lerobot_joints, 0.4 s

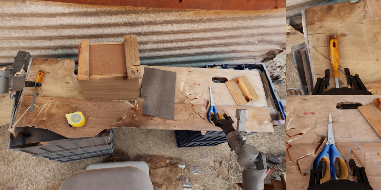R joints -48 45 35 -103 49 23 13, 372 -522 23, 82 -3 -57, -3 -100 1, 57. L joints -73 62 81 -79 -100 56 17, 543 383 38, 42 -5 -90, -12 -99 0, 34. Camera 118 -10 889, 39 -13 -91, -6 -99 12
{"right_j1.pos": -47.7, "right_j2.pos": 45.3, "right_j3.pos": 35.4, "right_j4.pos": -103.2, "right_j5.pos": 49.4, "right_j6.pos": 22.8, "right_j7.pos": 12.6, "right_grip.pos": 79, "left_j1.pos": -73.0, "left_j2.pos": 62.3, "left_j3.pos": 81.0, "left_j4.pos": -78.9, "left_j5.pos": -99.8, "left_j6.pos": 55.8, "left_j7.pos": 17.4, "left_grip.pos": 47}

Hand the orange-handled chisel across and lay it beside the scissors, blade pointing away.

{"right_j1.pos": -47.7, "right_j2.pos": 45.3, "right_j3.pos": 35.4, "right_j4.pos": -103.2, "right_j5.pos": 49.4, "right_j6.pos": 22.8, "right_j7.pos": 12.6, "right_grip.pos": 80, "left_j1.pos": -72.0, "left_j2.pos": 62.2, "left_j3.pos": 81.6, "left_j4.pos": -78.6, "left_j5.pos": -98.7, "left_j6.pos": 54.5, "left_j7.pos": 16.3, "left_grip.pos": 45}
